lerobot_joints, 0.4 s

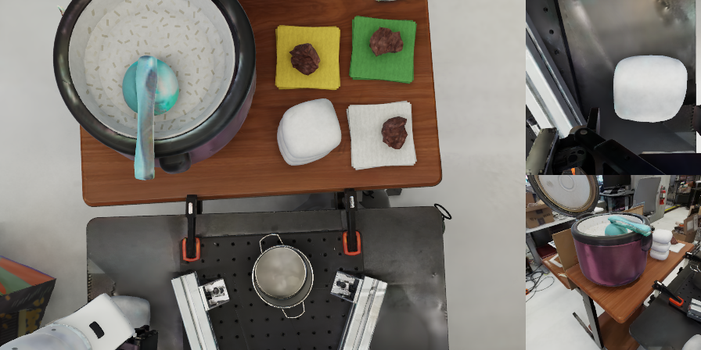R joints -24 -26 100 -165 53 151 31, 159 248 64, 0 -13 -99, 11 99 -13, 87. Camera 328 50 1003, 7 -2 -100, 0 -100 2
{"j1.pos": -23.5, "j2.pos": -25.7, "j3.pos": 100.1, "j4.pos": -165.1, "j5.pos": 53.1, "j6.pos": 151.2, "j7.pos": 31.3, "grip.pos": 100}

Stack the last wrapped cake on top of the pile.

{"j1.pos": -34.7, "j2.pos": -24.8, "j3.pos": 111.9, "j4.pos": -163.2, "j5.pos": 59.8, "j6.pos": 154.8, "j7.pos": 26.0, "grip.pos": 100}
